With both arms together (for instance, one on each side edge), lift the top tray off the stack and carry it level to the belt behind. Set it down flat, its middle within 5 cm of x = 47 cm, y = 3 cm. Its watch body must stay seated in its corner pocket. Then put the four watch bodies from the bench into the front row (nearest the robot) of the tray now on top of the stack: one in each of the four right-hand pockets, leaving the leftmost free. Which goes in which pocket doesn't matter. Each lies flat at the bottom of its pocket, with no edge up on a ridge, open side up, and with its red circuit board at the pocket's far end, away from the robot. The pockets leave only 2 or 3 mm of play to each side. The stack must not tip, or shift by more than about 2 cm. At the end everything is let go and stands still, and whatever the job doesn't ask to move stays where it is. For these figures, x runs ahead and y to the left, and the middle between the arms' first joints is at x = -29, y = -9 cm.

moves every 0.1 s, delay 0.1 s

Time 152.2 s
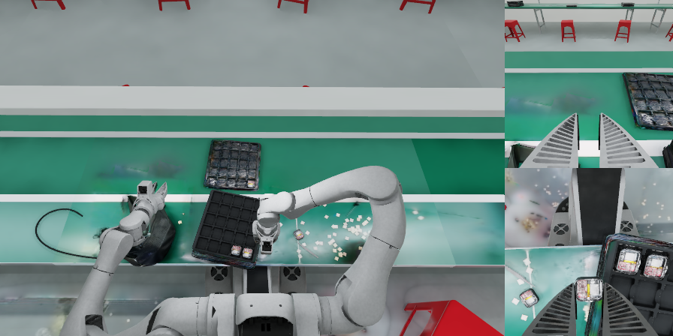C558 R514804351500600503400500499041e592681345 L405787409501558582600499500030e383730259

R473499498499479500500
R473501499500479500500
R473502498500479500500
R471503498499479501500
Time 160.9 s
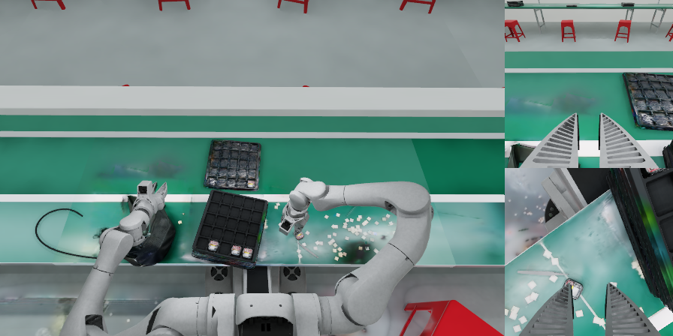C558 R544814369498600501420498560051e615692332 L405787409501558582600499500030e383730259

R519519500499518500500
R513514498499512500500
R510513498499510500500
R509513499499510500500
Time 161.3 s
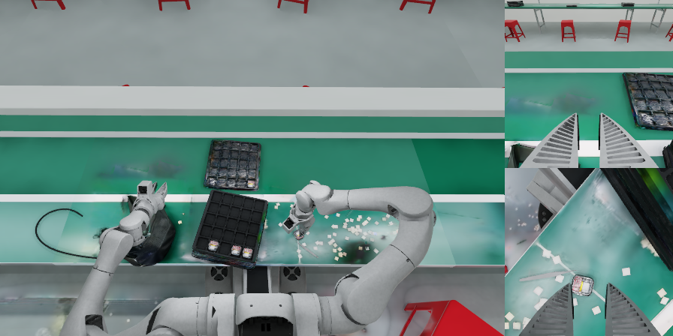C558 R551820370498600501434498575051e618696330 L405787409501558582600499500030e383730259

R508512499499509500500
R506510499499507500500
R505509499499506500500
R503506500499504500500
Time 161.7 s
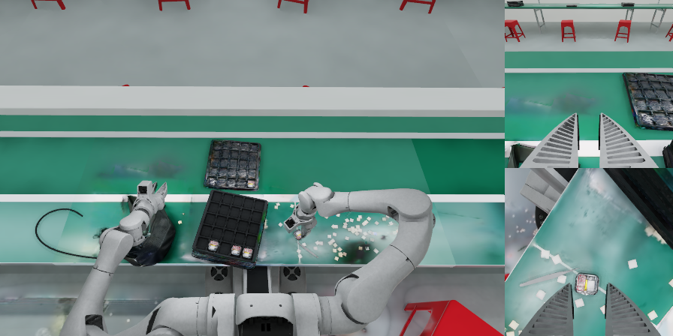C558 R554823370499600500442499582051e619699330 L405787409501558582600499500030e383730259

R501505499499504500500
R500506499500504500500e501509499
R500507499500504500500e501510499
R502508498499504500500
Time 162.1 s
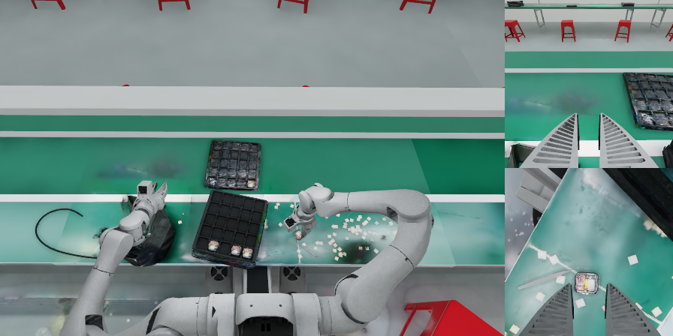C558 R555825371499600500447499585051e619700330 L405787409501558582600499500030e383730259

R501506498
R500504498
R499502499
hold
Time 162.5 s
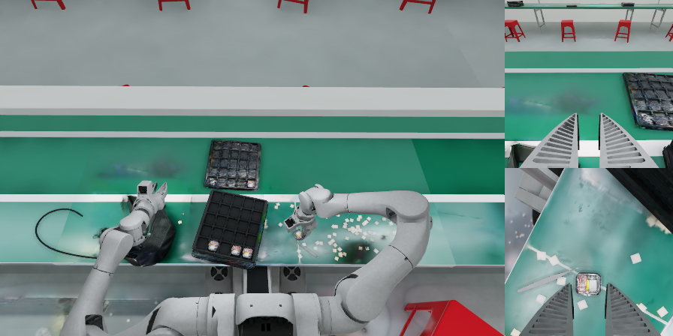C558 R555827371499600500449500586051e619702330 L405787409501558582600499500030e383730259

hold
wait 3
R500504500500503500500
R500507500500505500500
R501508499500503500500
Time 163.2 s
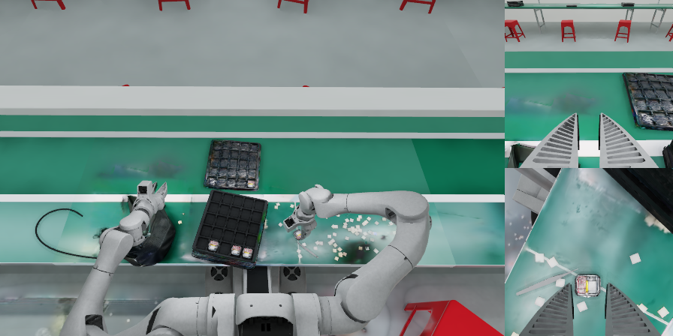C558 R555828371499600500452500588051e619703330 L405787409501558582600499500030e383730259

R500508499
R500508499
R500507499
R501505500
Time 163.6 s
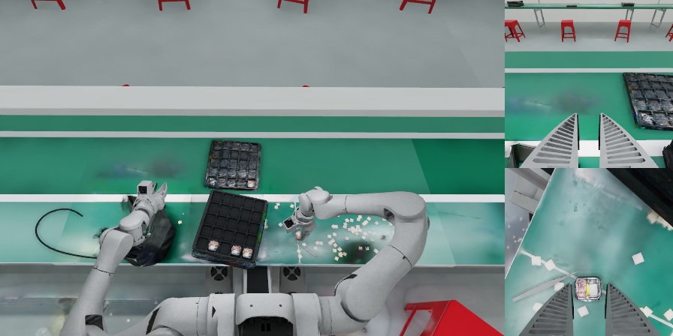C558 R555831371498600500453500589051e618705330 L405787409501558582600499500030e383730259

R501503500
hold
R500501501
R500501501500500500495
R500501501500500500495
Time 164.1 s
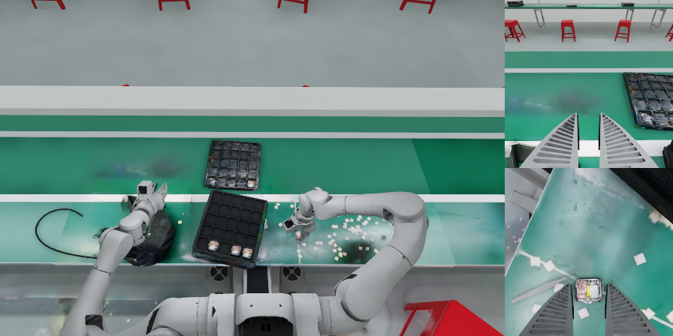C558 R555832370498600499454500589050e618705330 L405787409501558582600499500030e383730259

R500500500501500500492
R500500500501500500492
R500500500500500500492
R501500501500500500492
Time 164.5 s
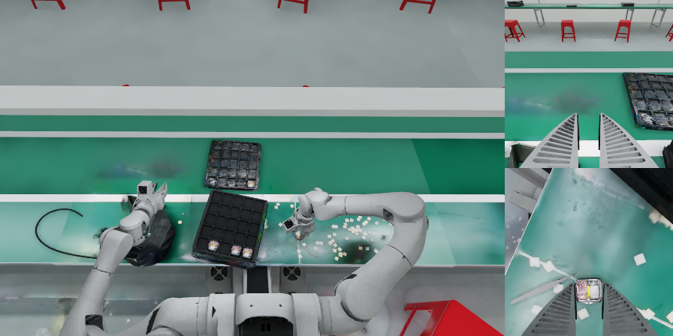C558 R555832371498600500454499589041e618706330 L405787409501558582600499500030e383730259

R501500500500500500495
R500500499500499500495
R500496499500499500506
R500492499
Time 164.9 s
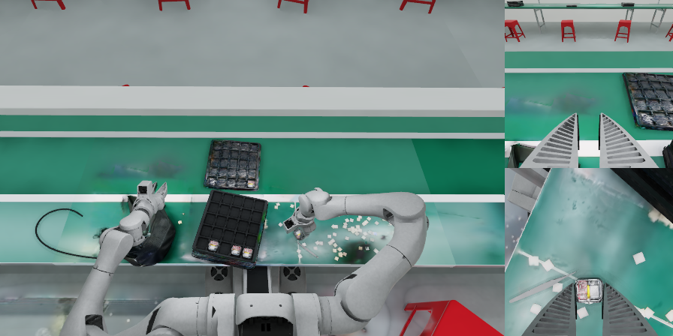C558 R555832371498600500453499588041e618705330 L405787409501558582600499500030e383730259

R499486500
R499483500
R500488501
R500494501
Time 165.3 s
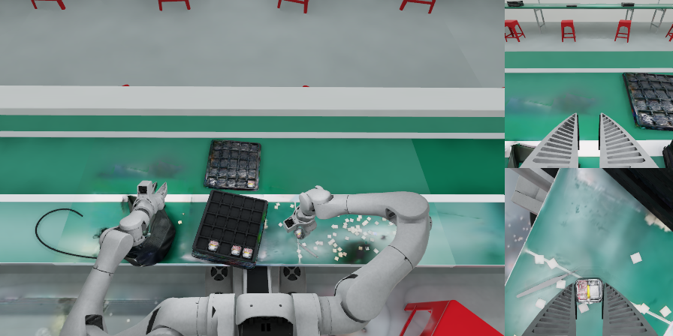C558 R555827371499600500453499588041e619703330 L405787409501558582600499500030e383730259

R500498499
R499498498
R499499499
hold
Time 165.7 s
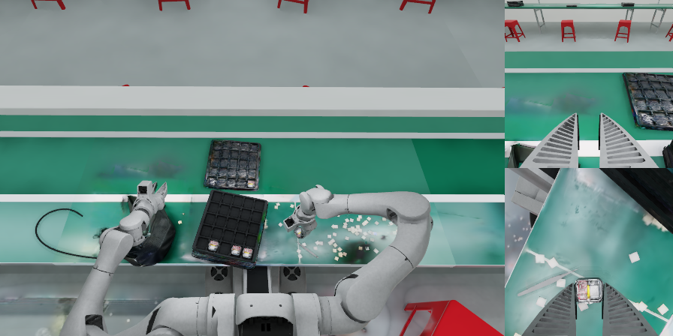C558 R555827371498600500453499588041e619703329 L405787409501558582600499500030e383730259

hold
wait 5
R499495499500496500500
R497490499500492500500
R489485498500485500500
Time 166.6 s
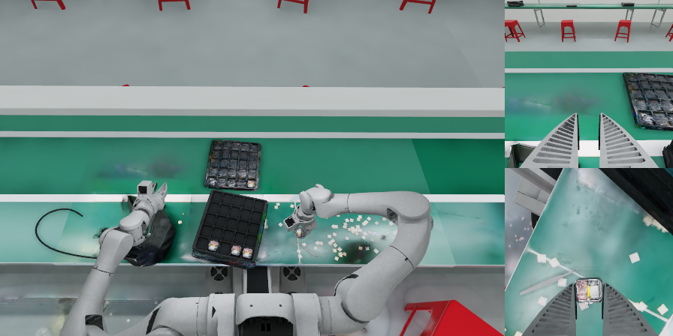C558 R555825370499600500451500587041e619702330 L405787409501558582600499500030e383730259

R482483496500481500500
R478484494501479500500
R477486493501478500500
R477488493500478500500
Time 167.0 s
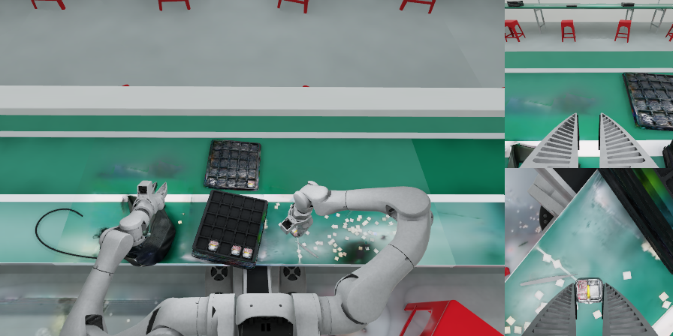C558 R548819369499600500431499572041e617697332 L405787409501558582600499500030e383730259

R476489493500478500500
R476489495500478500500
R476489495500478500500
R476490495501479500500
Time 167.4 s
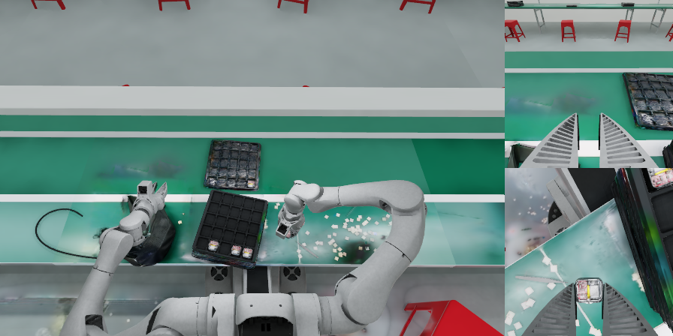C558 R538814365499600498413500549041e612693336 L405787409501558582600499500030e383730259

R476490494501479500500
R477490494500479500500
R477490494500478500500
R477491494501478500500
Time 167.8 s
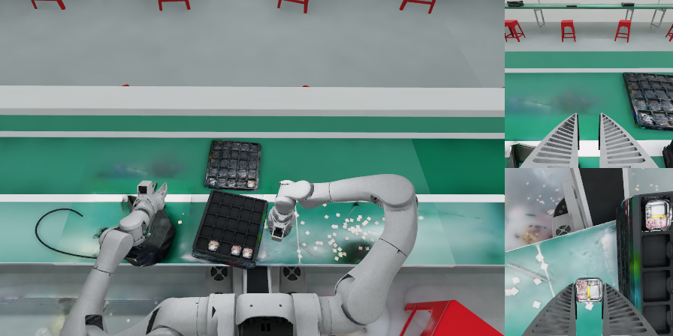C558 R528810362499600498403499522041e605690340 L405787409501558582600499500030e383730259

R477491494501479499500
R477492494500479499500
R476493494500478500500
R476495492500478500500
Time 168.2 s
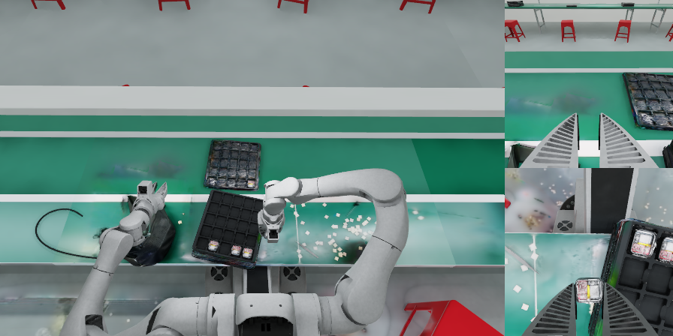C558 R519806360499600499400499494041e597688344 L405787409501558582600499500030e383730259

R476497491500479500500
R475498490500479500500e472496509
R474499490499478500500e470497509
R474498492500478500500
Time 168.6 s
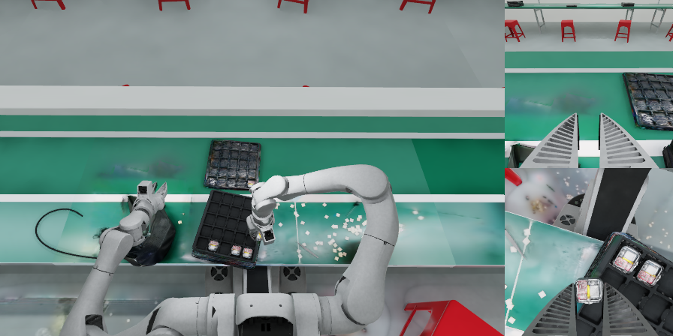C558 R509804356500600499406499465041e587687348 L405787409501558582600499500030e383730259

R475499492500479500500
R475502490499479499500
R475503490499478499500
R475504490499478500500
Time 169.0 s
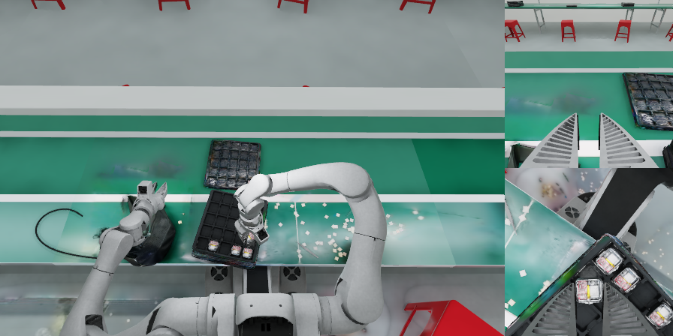C558 R499802354500600499420500440041e576687351 L405787409501558582600499500030e383730259

R475504489499479500500
R476505489499479500500
R476505489499479499500
R476506489499479499500
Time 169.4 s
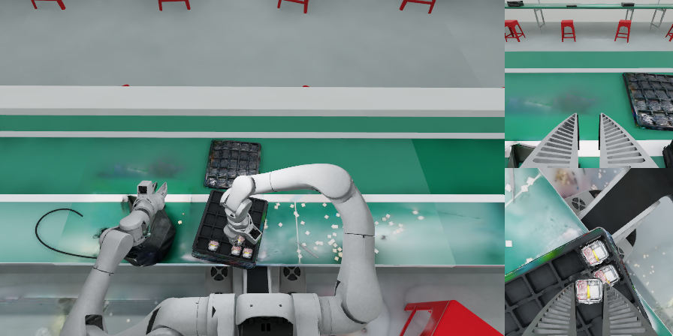C558 R489803351500600499441500420041e564691352 L405787409501558582600499500030e383730259

R478507489499480500500e472522499
R487506491499487499500e483518499
R491507491499490499500
R490507495500489499500
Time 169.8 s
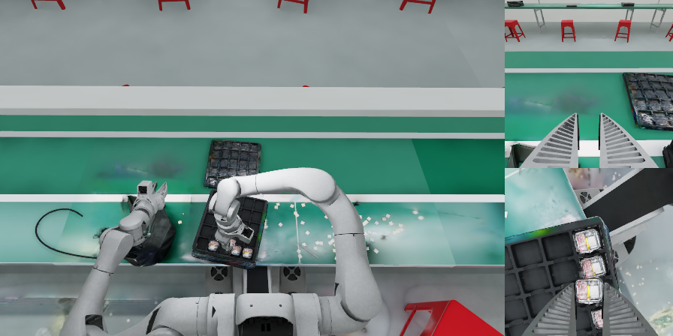C558 R481804348501600499460500408041e554697351 L405787409501558582600499500030e383730259

R491507494499490500500
R493506494499492500500
R495505495499493499500e490499497
R498504496499496499500e492494498
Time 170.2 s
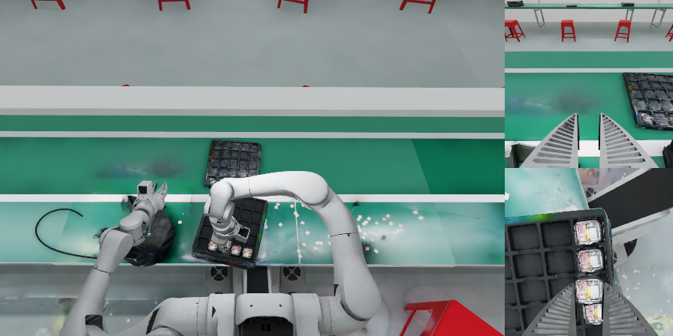C558 R477806347500600499471499404041e549701351 L405787409501558582600499500030e383730259

R500503500501497499500
R500504502501497500500
R499506500500497500500
R499506497499497499500e494498498
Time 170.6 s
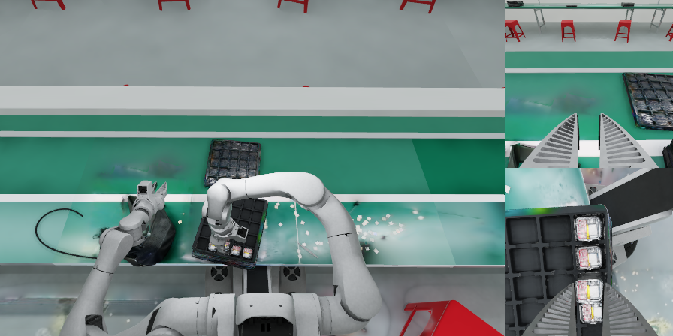C558 R476807347500600500475500403041e547700350 L405787409501558582600499500030e383730259

R499506497499497499500e494494498
R500503501
R500501502
R501501502
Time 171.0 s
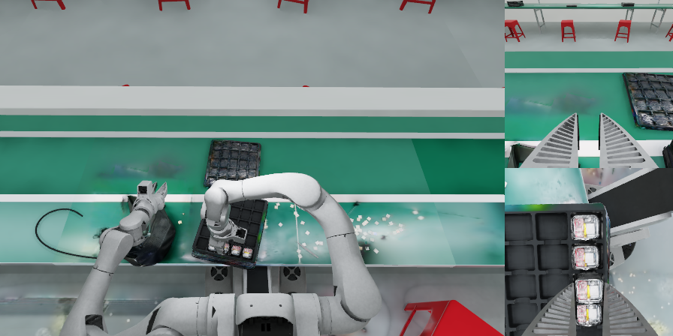C558 R475808345501600498478499403041e545699349 L405787409501558582600499500030e383730259

R502501502
R502501502
R502501502
R501501502
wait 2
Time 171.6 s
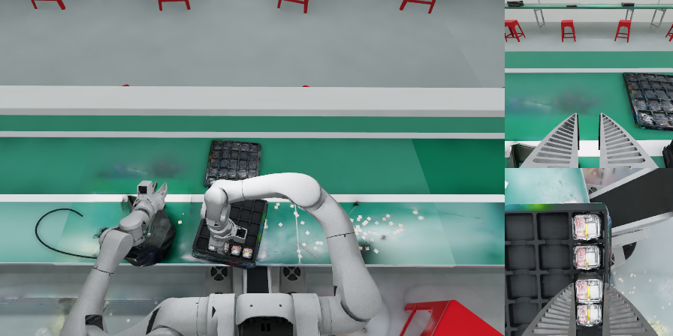C558 R475808346501600499478499403041e545699349 L405787409501558582600499500030e383730259

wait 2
R501502500
R501503499
R501504499
R500505498e500495500
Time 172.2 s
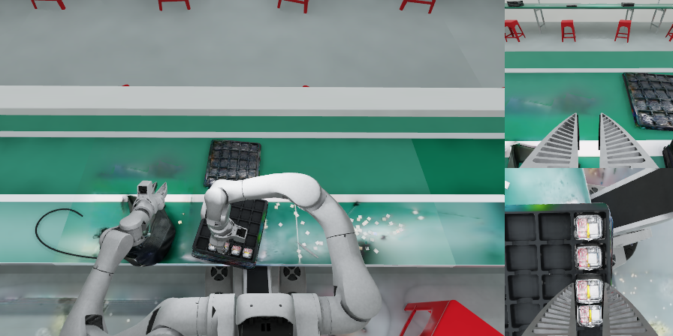C558 R476809347501600499478500402041e545699349 L405787409501558582600499500030e383730259

R500505498e499493499
R497501500
hold
hold
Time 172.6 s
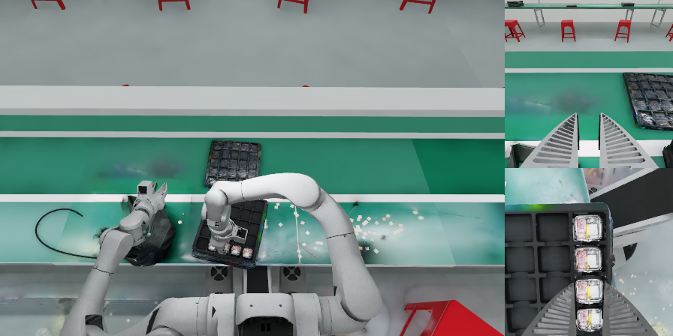C558 R476810346502600499478499402041e545698349 L405787409501558582600499500030e383730259

hold
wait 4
R500500500501500500514
R500500500501500500507
hold
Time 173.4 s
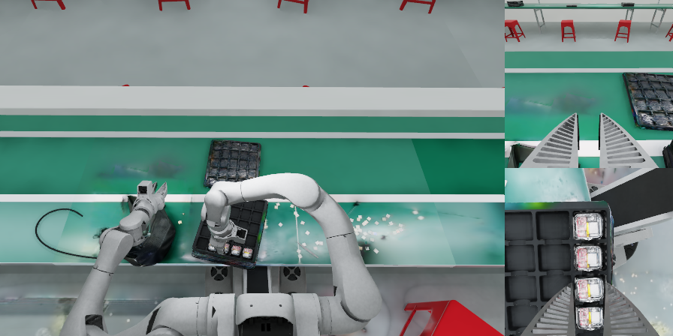C558 R475810347501600500478500402047e544697349 L405787409501558582600499500030e383730259

R501500498
hold
hold
hold
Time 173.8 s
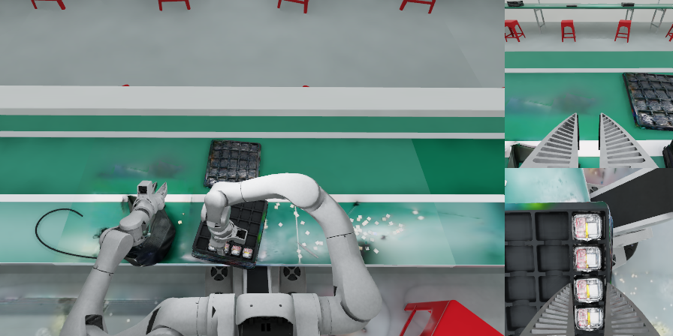C558 R476810346501600500478500402048e544697349 L405787409501558582600499500030e383730259

R500496500
R500492500
R500483501
R500474500
